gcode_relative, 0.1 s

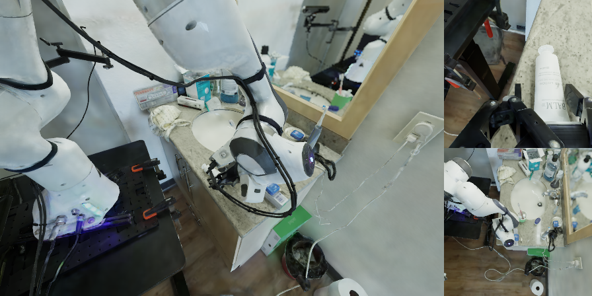R 381 -116 21, -29 64 -71, 93 37 -4, 58. Camera 209 -441 518, 37 61 -70, 86 -50 1

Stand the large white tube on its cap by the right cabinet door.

G91 G1 X0.0 Y-0.3 Z0.2 A0.0 B0.0 C0.0 S54.2
